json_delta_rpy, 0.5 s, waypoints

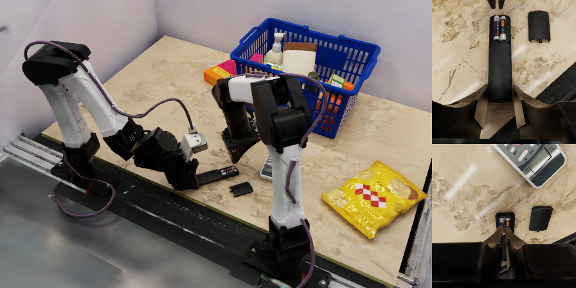R 234 -52 52, 21 -17 -96, -65 -76 -1, 6. L 133 28 19, 63 -52 -57, -64 -77 -1, 38. Camera -598 -443 950, 65 35 -68, 48 -88 0

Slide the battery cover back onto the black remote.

{"right": {"position": {"x": -47.6, "y": -37.9, "z": 11.9}, "rotation": {"roll": 6.9, "pitch": 10.3, "yaw": 1.4}, "grip": 0.06}, "left": {"position": {"x": 0.1, "y": 0.0, "z": 0.0}, "grip": 0.00}}
